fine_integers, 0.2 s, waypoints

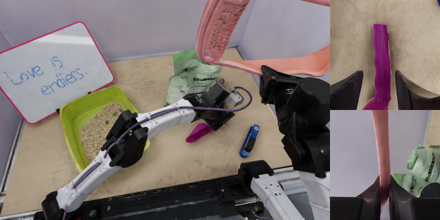R 221 -337 364, 91 -39 -13, -15 -1 -99, 8. L 269 -280 38, 23 -62 -75, -93 -36 1, 50. Camera -124 1 749, 56 -9 -82, -16 -99 0
22089,-33675,36423,-11388,15931,-14596,845,26899,-28001,3824,21487,-14731,8102,4961

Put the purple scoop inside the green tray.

22083,-33608,36496,-11368,15975,-14632,76,26568,-27543,2024,21638,-14798,7841,5018
